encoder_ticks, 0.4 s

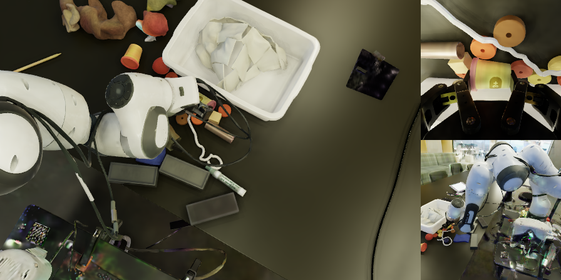R joints 49 63 -31 -115 15 188 32, 628 102 32, 45 -26 -85, 22 96 -18, 57. Camera 286 -114 1029, 25 14 -96, 48 -88 0
2608,2761,1697,738,2223,4185,2409,57

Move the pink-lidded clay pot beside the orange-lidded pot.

2614,2755,1695,729,2222,4186,2413,17
